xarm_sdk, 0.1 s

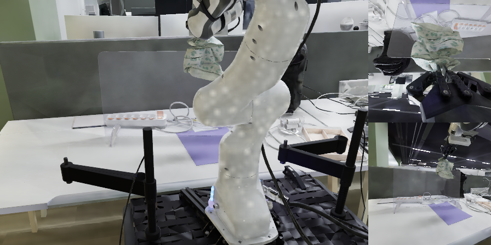R 536 -38 480, 74 -16 -66, 20 98 -1, 13. Camera -724 307 683, 89 -19 -40, -21 -98 0
arm.set_servo_cartesian([536.4, -37.8, 480.3, -179.4, 49.0, 168.7])
arm.set_gripper_position(129)

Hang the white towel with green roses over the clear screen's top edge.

arm.set_servo_cartesian([531.5, -33.4, 479.9, -179.1, 49.9, 171.0])
arm.set_gripper_position(0)
